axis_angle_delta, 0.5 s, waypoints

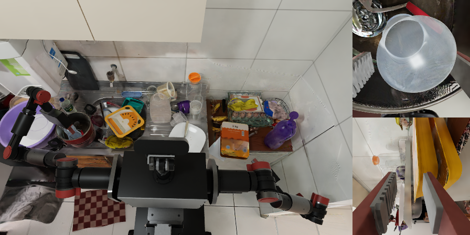R 212 -526 87, 85 52 -1, -1 1 -100, 24. L 313 573 279, -19 -14 -97, -41 -89 21, 70. Camera -166 -41 1321, 48 0 -88, 2 -100 1

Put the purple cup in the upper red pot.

right position: 0.0 0.0 0.0; gripper: 2.3
left position: 0.4 0.1 5.0; rotation: 0.87 -0.16 0.47 0.1
